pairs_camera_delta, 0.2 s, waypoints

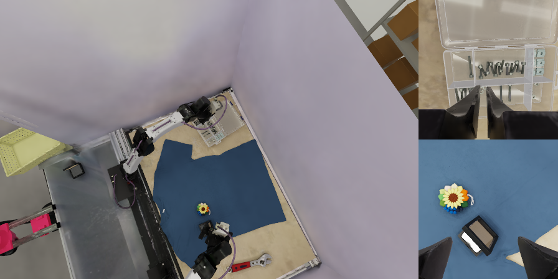R 27 458 1097, 14 -43 89, 94 33 1, 89. L -9 -124 1271, 52 -4 85, 50 82 -27, 8. Camera 1313, 0 -23 -97

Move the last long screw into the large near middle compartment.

R: position x=+0 y=+0 z=+0 rotation rx=+0.1 ry=+0.0 rz=+0.0 | L: position x=-7 y=-25 z=+14 rotation rx=-4.5 ry=+1.5 rz=+5.9 grip=-1
